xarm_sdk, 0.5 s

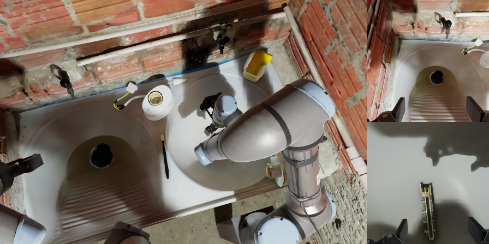R 465 -285 -84, 5 -4 -100, 37 -93 5, 88. L 372 335 454, 45 -2 -89, 1 -100 2, 88. Camera 118 -20 1201, 30 -9 -95, -28 -96 0
right.set_servo_cartesian([465.3, -285.3, -84.3, 177.1, -1.7, 22.0])
right.set_gripper_position(850)
left.set_servo_cartesian([371.6, 335.3, 453.7, 178.4, -26.7, 1.0])
left.set_gripper_position(850)

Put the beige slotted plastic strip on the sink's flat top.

right.set_servo_cartesian([409.6, -298.8, -158.7, 178.7, 2.6, 25.5])
